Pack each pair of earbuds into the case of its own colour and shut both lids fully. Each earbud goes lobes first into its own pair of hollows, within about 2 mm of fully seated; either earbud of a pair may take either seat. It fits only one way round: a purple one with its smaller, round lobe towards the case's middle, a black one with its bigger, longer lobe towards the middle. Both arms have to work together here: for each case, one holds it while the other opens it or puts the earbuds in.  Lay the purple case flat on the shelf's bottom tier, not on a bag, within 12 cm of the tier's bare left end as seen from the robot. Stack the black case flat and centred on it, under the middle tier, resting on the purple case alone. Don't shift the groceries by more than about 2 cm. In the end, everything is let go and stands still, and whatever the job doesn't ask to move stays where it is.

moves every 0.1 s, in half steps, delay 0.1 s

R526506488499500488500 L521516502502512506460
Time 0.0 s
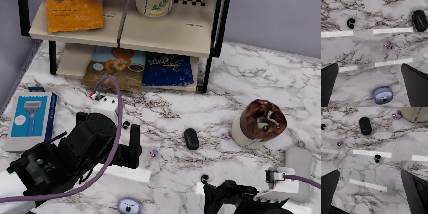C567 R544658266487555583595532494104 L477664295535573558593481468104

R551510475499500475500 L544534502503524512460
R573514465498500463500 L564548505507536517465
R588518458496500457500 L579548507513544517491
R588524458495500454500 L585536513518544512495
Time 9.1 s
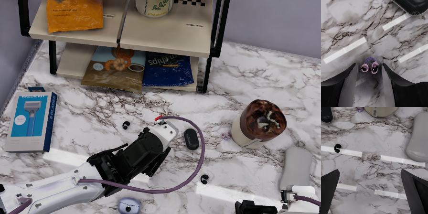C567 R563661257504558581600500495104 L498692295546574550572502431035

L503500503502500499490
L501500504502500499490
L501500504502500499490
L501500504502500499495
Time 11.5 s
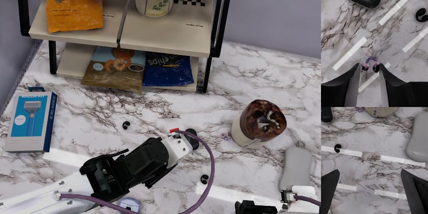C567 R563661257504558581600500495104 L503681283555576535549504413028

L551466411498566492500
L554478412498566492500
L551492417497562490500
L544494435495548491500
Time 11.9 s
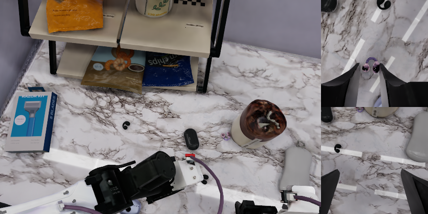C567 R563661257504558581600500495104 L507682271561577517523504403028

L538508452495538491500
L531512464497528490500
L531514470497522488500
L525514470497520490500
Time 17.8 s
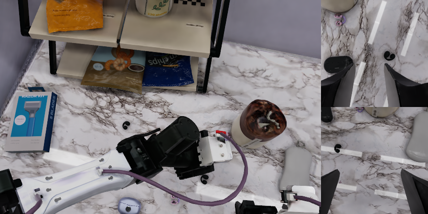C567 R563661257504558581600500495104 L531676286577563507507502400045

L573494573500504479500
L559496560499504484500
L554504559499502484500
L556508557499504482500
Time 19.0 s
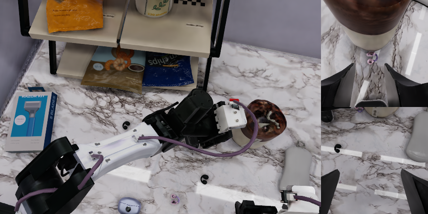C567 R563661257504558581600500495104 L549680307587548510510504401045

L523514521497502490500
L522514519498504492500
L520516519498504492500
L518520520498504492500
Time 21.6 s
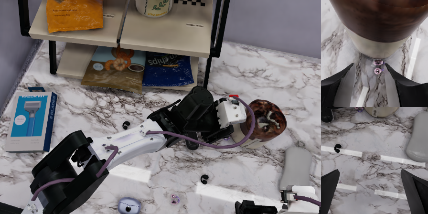C567 R563661257504558581600500495104 L553684311589544510510502400045

L510504478500506500500
L510502478
L512506478500506500500
L512512476500506500500
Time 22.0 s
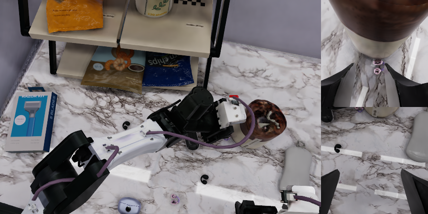C567 R563661257504558581600500495104 L553685311589544509509502400045

L512512478500506500500
L509516481
L508516483
L506514484
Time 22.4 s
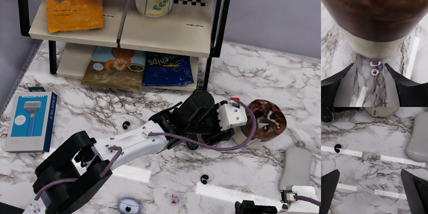C567 R563661257504558581600500495104 L554687310589544508508502400045

L506516484
L505520482
L503524482
L503526480
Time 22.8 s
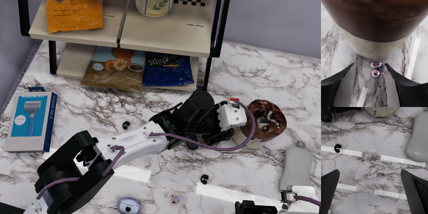C567 R563661257504558581600500495104 L554688311590543509508503400045

L503526480
L501526481
L501524481
L501524481
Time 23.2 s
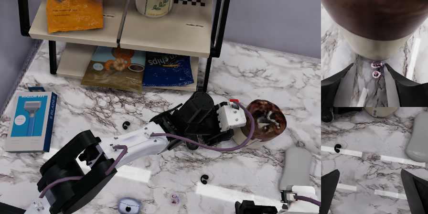C567 R563661257504558581600500495104 L555689311590543509508503400045

L500524479
L501524481
L500524479
L500524479
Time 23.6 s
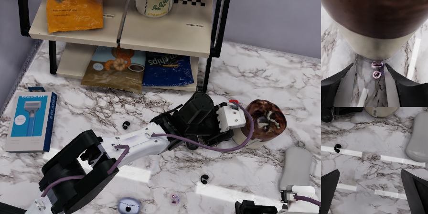C567 R563661257504558581600500495104 L555691311590542509508503400045

L500522479
L500524479497504505500
L498522480497504505500
L498522480497504505500
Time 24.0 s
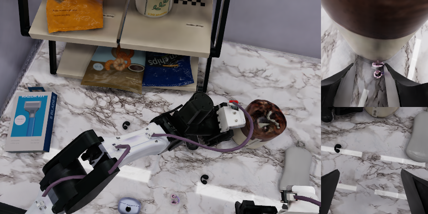C567 R563661257504558581600500495104 L555691311590542509508503400045

L498522480497504505500
L498522478497504505500
L496522480497504505500
L496522480497502505500
L494520485497502505500
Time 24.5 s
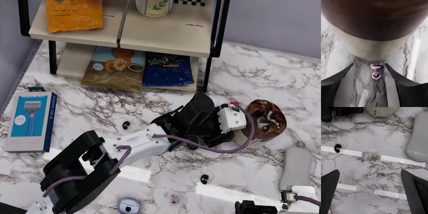C567 R563661257504558581600500495104 L556691310591542508507503400045

L492514494
L491514496
L491514496497500505500
L500500500500500500500
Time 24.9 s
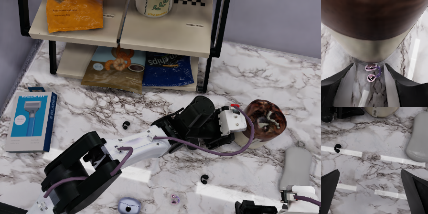C567 R563661257504558581600500495104 L556692309591541507506503400045

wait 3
L498500499
L495500495
L495500495
L495500497
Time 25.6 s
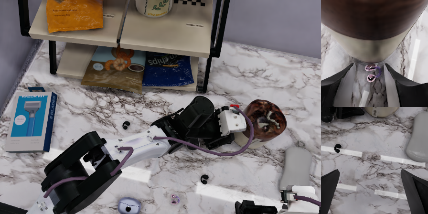C567 R563661257504558581600500495104 L556692309591540507506504400045

L495500497499500502495
L495500497499500502495
L495500497499498502490
L494500500499498502490
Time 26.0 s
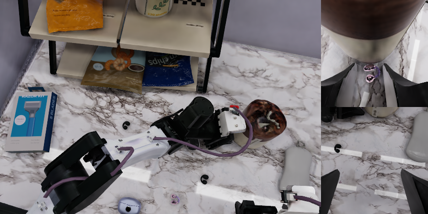C567 R563661257504558581600500495104 L556692308592540506505504400040

L494500502499498502490
L493500506499496502490
L494500508499496502490
L494500510501496502490
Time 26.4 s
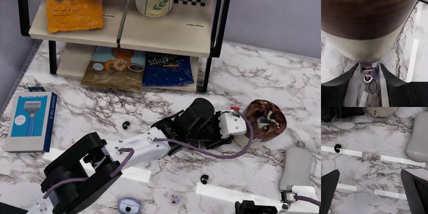C567 R563661257504558581600500495104 L556692307591540505504503400027

L496500509501496502490
L498500507501498502495
L499500504501498502495
L499500504501498502495
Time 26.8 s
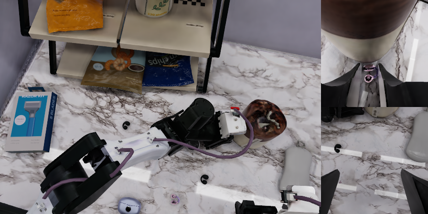C567 R563661257504558581600500495104 L556692307591540505505503400024

L499500504500498500505
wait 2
L496496501
L493492498500496500500
L489488491500494500500
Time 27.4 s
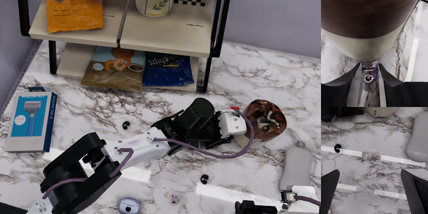C567 R563661257504558581600500495104 L556692307591541506505503400024

L487486483500490500500
L490484472499486498500
L496482466501482496500
L504482455502478493500
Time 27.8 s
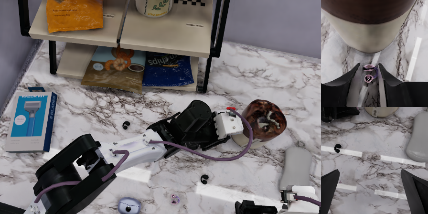C567 R563661257504558581600500495104 L552692306589544512512503401024

L510480447502476491500
L515480444501474489500
L518480445501474489500
L520482446501474487500
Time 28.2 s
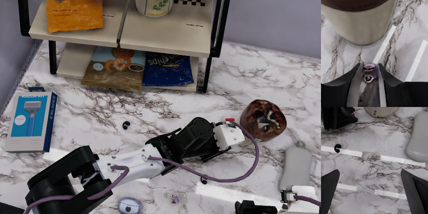C567 R563661257504558581600500495104 L550692300585546525525505403024

L521482450501474487500
L520484461501480487500
L519484465501484487500
L516486468501488487500
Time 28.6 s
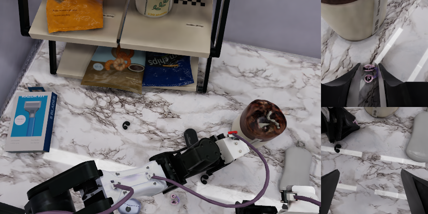C567 R563661257504558581600500495104 L551692294581546536538507408024

L515488467499490488500
L516488468499494488500
L517490466497496490500
L517494464497498490500
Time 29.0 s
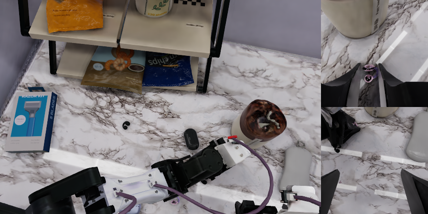C567 R563661257504558581600500495104 L551691293578544544545507411024

L517494466497500490500
L517496464497502490500
L517500464497502490500
L515500467497504490500
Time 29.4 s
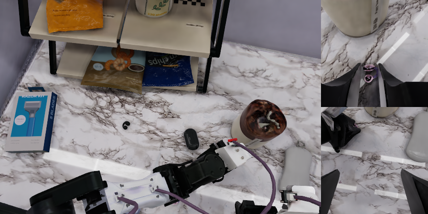C567 R563661257504558581600500495104 L551691292576544548549508413024

L516500468495506491500
L517500470495508491500
L517500470496510493500
L517500472496510493500
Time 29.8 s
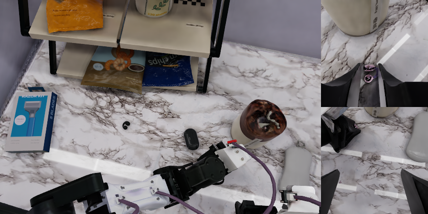C567 R563661257504558581600500495104 L551691291576543549551508414024

L517500470496510493500
L515500473496510493500
L514500475496508495500
L512500482496508495500
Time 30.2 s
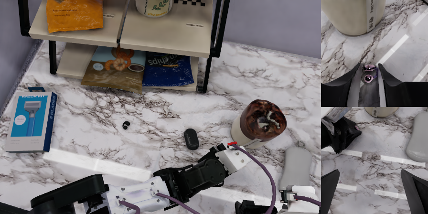C567 R563661257504558581600500495104 L551691290577542548550507414024

L509500489497506497500
L507500494
L506500498
hold
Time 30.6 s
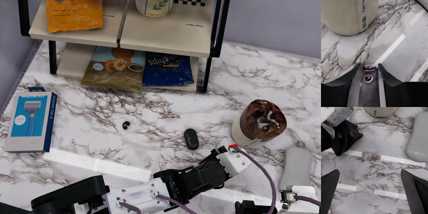C567 R563661257504558581600500495104 L552691288579542545548505412024

hold
L501500504
L501500504
L501500504
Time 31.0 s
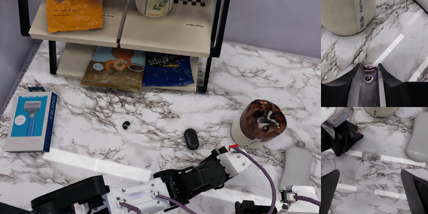C567 R563661257504558581600500495104 L553691287579542544547504412024

L502498506
L502500506
L501500504
L501500504
L499498504
L499498504
L499500504
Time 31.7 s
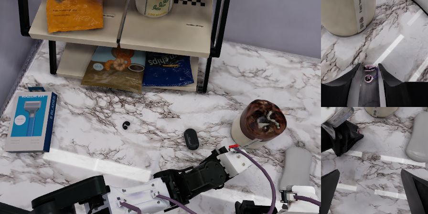C567 R563661257504558581600500495104 L553691287580541544547504412024

L499500504
L499498504502498499522
L499500504502498499522
L499498502500500500518
hold
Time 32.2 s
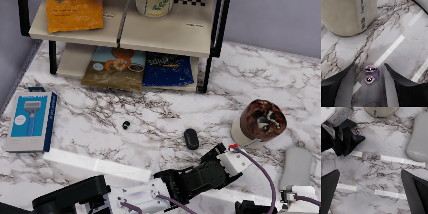C567 R563661257504558581600500495104 L553691288579541545548504412044

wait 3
L500482500
L500466500
L498446501
L498428499
L471404500501494498500
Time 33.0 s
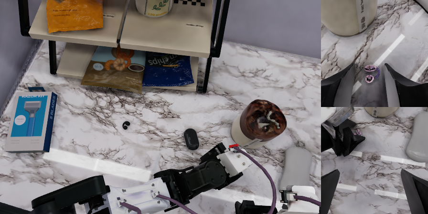C567 R563661257504558581600500495104 L552692287579543545548505412045

L448380507502486493500
L428378510507478488540
L417388515508474483540
L412412519508470483536
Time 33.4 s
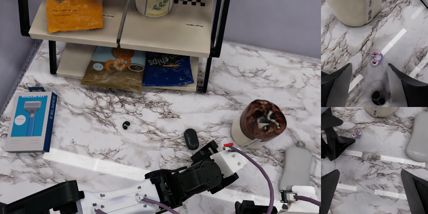C567 R563661257504558581600500495104 L544684286575547546550505413069

L437438520506476486510
L438440522508474485506
L436434522509472481500
L417430522509470481500
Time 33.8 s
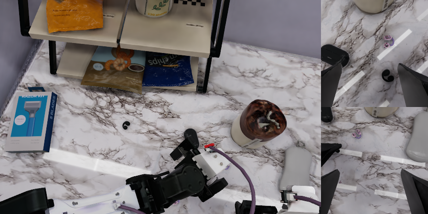C567 R563661257504558581600500495104 L532682285570548553557507418092

L442424523510474478500
L446422522512474476500
L439430519512470476500
L415442514511466480500
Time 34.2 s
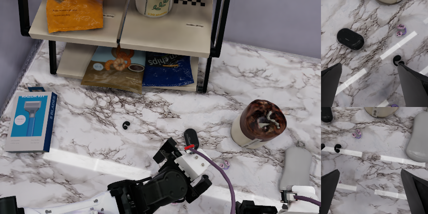C567 R563661257504558581600500495104 L521679285565547559564508423092

L440440515510472478500
L446440507512470478500
L442450494512468478500
L425464478511464480500
